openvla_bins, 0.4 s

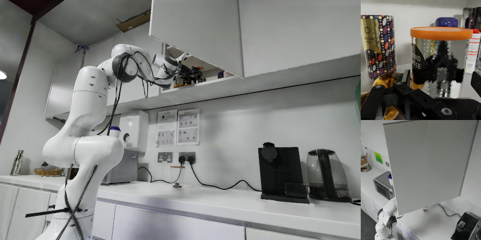R 126 -302 1231, 84 20 51, 54 -19 -82, 88. Camera 130, 3 -96 26

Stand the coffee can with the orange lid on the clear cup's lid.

133 129 131 128 128 128 255
